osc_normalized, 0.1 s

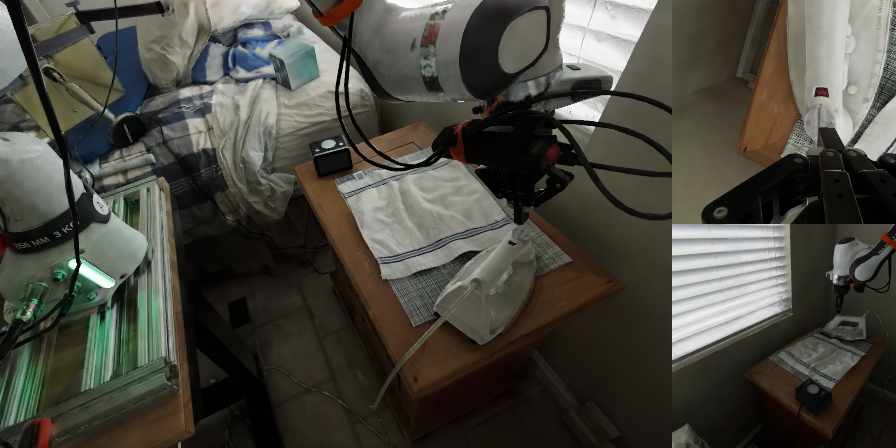R 628 -285 431, 8 -26 -96, -28 92 -28, 0. Camera 276 -504 832, 18 65 -73, 90 -42 -15

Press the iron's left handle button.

[0.002, -0.001, 0.000, 0.000, 0.000, 0.000, 1.00]
